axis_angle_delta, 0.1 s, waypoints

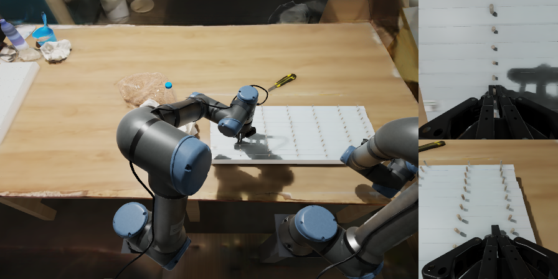R 404 -666 56, 71 1 -71, 1 -100 0, 0. L 407 -88 59, 0 1 -100, 1 -100 -1, 6. Camera -191 29 1043, 52 2 -86, 2 -100 -1

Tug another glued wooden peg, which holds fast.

right position: -0.1 0.0 0.0
left position: 0.0 0.0 0.4; rotation: -0.58 -0.05 -0.81 0.2; gripper: 0.0
